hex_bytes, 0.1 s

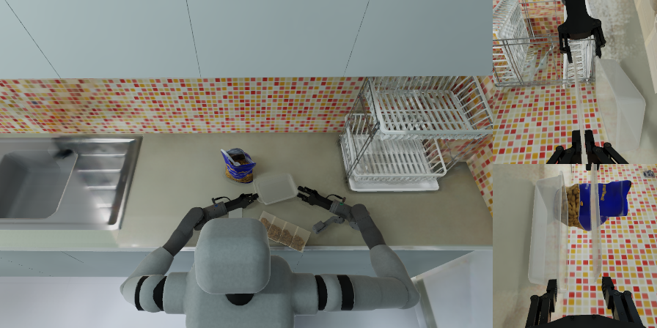R 215 1117 563, -86 8 51, -7 -100 4, 51. L 27 1099 535, 93 1 37, -1 100 0, 5. Camera 1184, -1 84 54, 100 1 0

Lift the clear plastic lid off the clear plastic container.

80580A7D18577FC80A3B785C7E173B800800800FFF
